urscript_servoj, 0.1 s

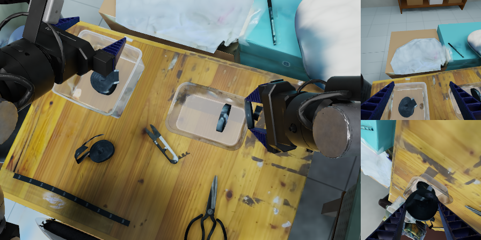R joints -66 -55 83 -85 -111 30 -10, 409 -70 93, 17 55 -82, -80 -41 -44, 58. L joints -7 8 8 -138 15 83 93, 435 223 241, 80 -12 -59, -14 -99 1, 103. Camera 209 -142 857, 18 25 -95, 35 -92 -18
servoj([-1.1604, -0.9673, 1.4455, -1.4899, -1.9403, 0.5297, -0.1667]) # right
rq_move(113) # right
servoj([-0.1235, 0.1446, 0.1358, -2.4011, 0.2644, 1.4499, 1.6163]) # left
rq_move(0) # left

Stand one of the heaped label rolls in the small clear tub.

servoj([-1.2221, -0.8990, 1.4665, -1.4121, -1.9902, 0.6508, 0.2035]) # right
rq_move(212) # right
